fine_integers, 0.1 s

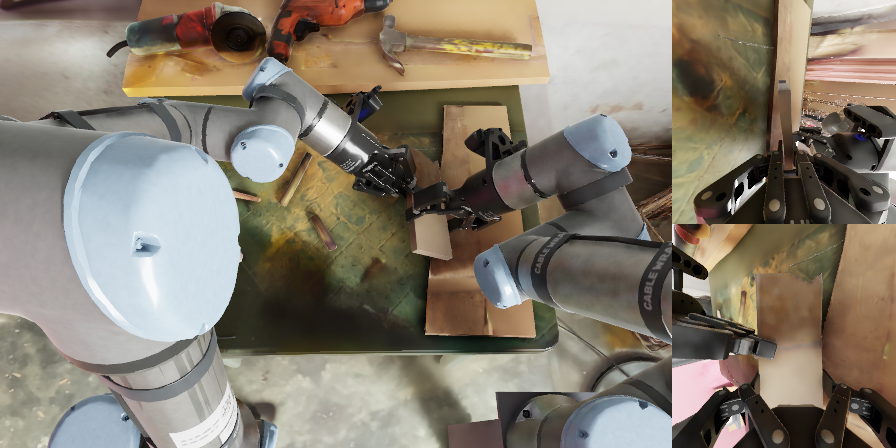R 350 -123 67, 0 62 -79, -2 -79 -62, 85. L 395 -102 91, -31 -75 -58, 0 -61 79, 17. Camera 12 -6 839, 40 4 -92, 1 -100 -4
35028,-12277,6659,-24758,181,117,8544,39476,-10151,9055,22071,-1716,-3532,1662

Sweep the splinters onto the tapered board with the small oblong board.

35069,-13365,8054,-24753,179,103,8760,39576,-10068,9035,22078,-1723,-3523,0
